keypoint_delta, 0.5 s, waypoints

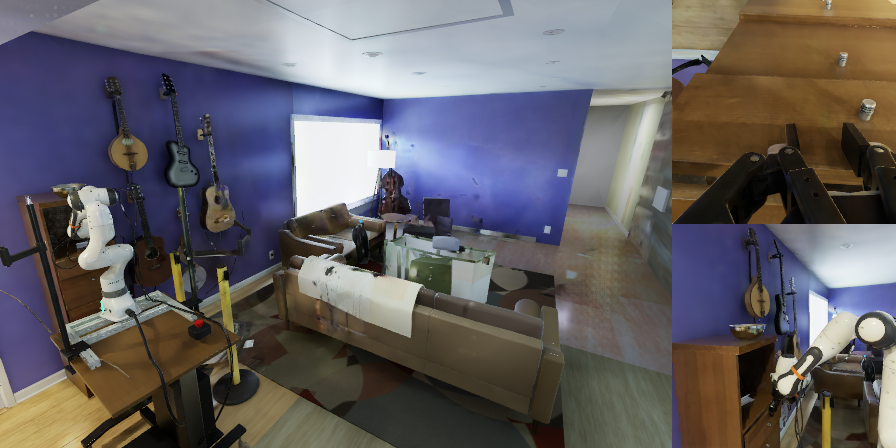R -1662 819 2068, -23 95 22, -52 8 -85, 36. Camera 1016, 0 28 96, 100 0 0

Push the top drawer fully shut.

R488505508495497500498497508
